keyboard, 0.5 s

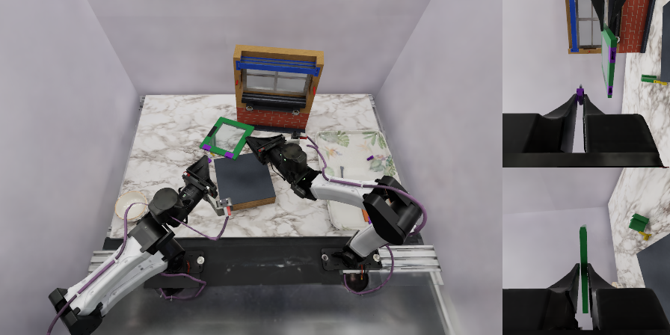R 1 718 515, -53 10 84, 7 100 -7, 10. L -131 662 398, 56 1 83, -1 100 -1, 9. Camera 949, 0 87 50, 100 0 0

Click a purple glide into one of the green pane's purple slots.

R> d41 f40 w1 q11 l1 x10 L> a1 s1 x9
